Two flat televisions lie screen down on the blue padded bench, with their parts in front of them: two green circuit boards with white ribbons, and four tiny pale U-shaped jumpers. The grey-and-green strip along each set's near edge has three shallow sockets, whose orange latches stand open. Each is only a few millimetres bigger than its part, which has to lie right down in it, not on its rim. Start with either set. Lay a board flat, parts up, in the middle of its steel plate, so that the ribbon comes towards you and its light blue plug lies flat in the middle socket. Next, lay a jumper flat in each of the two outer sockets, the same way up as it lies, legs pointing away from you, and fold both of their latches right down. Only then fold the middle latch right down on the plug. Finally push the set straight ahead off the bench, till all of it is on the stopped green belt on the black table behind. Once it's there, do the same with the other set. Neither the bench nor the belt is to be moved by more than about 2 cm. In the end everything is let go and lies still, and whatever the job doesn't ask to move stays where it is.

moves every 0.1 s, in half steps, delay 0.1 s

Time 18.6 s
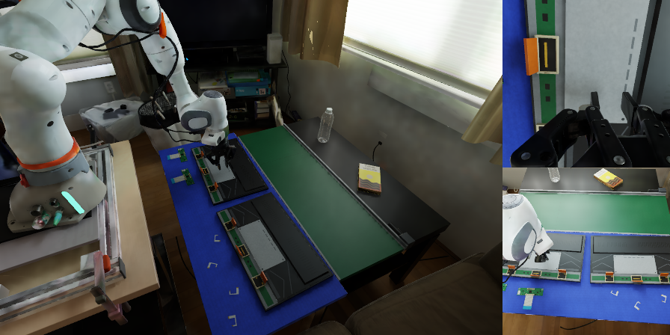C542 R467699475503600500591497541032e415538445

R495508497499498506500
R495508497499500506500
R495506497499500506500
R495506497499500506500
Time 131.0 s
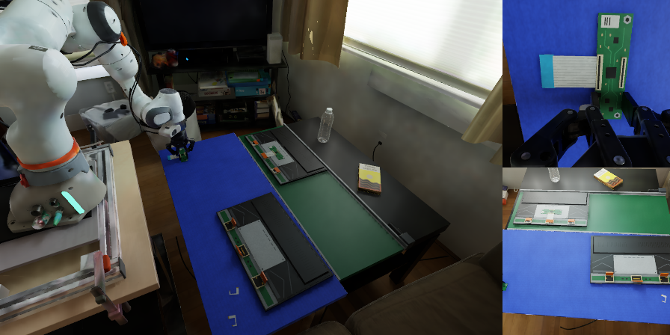C542 R416710505501600500593499536032e379550453

R519386467
R536378438
R549404415499498504490
R555432406501496504490
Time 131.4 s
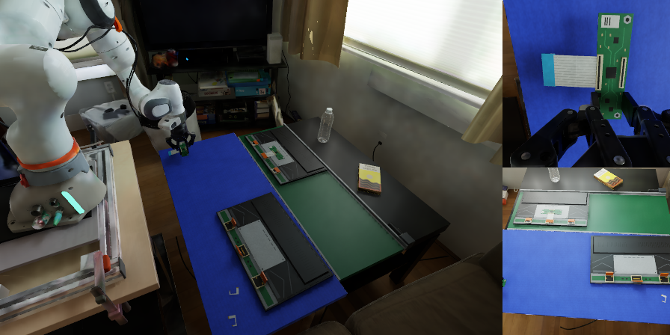C542 R419699501502600499594498535032e380540453

R557456408503494503490
R539472433507496504490
R535478442507496504490
R537478445508496502490
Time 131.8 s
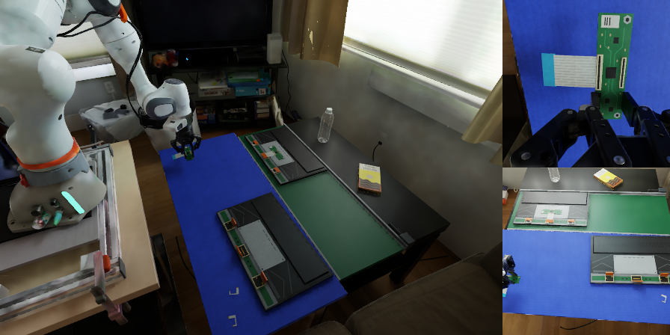C542 R428694488501600496594500535032e387532451

R545476442508496500490
R538476455510496500490
R541476452510496500490
R544476448510496500490
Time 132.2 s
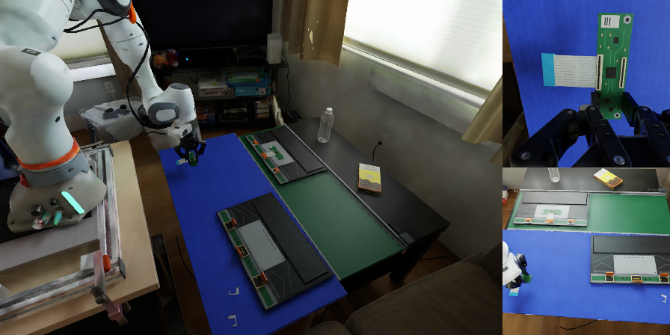C542 R435695477500600496593501536032e396530449

R552476442508496500490
R543474452508496500490
R546474451506496499490
R548474449506496499490
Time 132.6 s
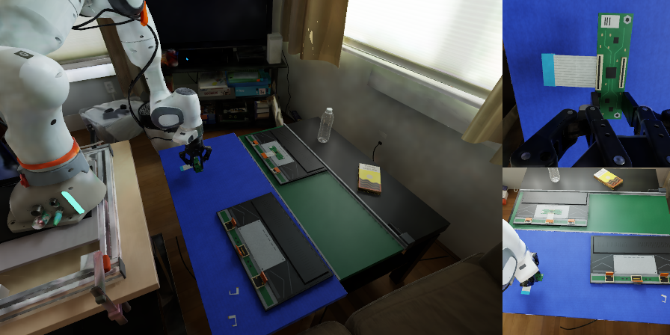C542 R442695467500600497593502537032e407528446

R552476442507496497490
R543476454507496497490
R546476451509496498490
R550476447507496497490
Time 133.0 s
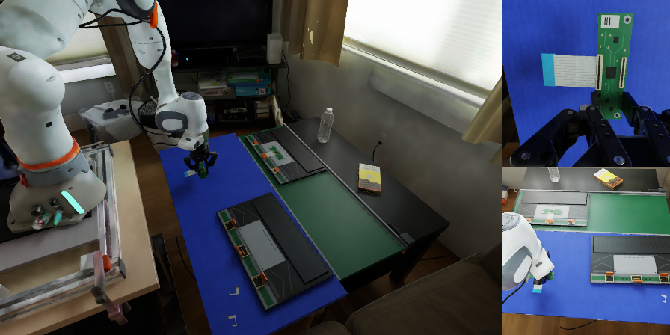C542 R448694457499600497593502538032e416527441

R556476440507496497490
R549476451507496497490
R552476450507496497490
R552476448507496497490
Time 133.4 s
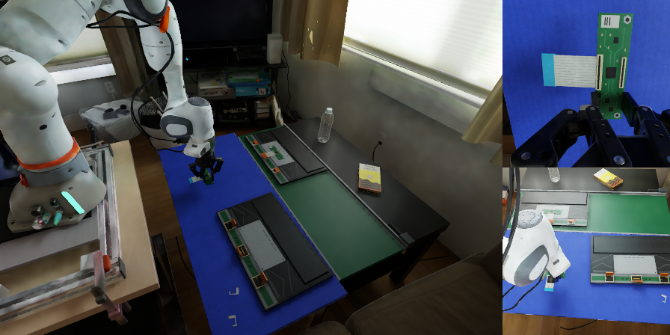C542 R455694448499600498593502538032e426527435

R558476439505494495490
R549478451505494495490
R552478448505494495490
R555478446505494497490
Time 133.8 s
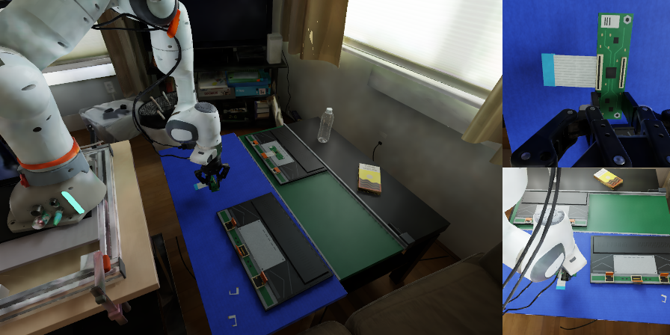C542 R462694438498600498593502538032e434526428

R560478439505494497490
R553478452505494495490
R557478447505494495490
R557478443503494495490
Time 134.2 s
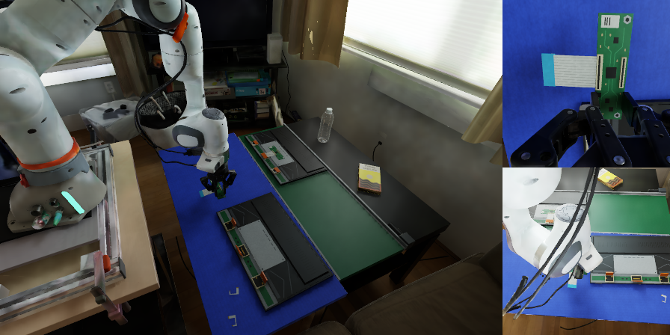C542 R469694428498600499592502538032e441526421

R563478436503494495490e535484442
R554478448503494495490
R559478445503494495490
R564480442503494495490
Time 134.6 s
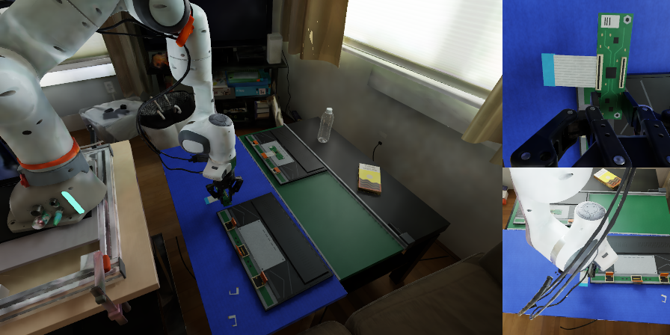C542 R475694419498600499592502539032e446526414

R570482433503494497490
R563482446503494497490
R565484445505494497490
R567486445505494497490
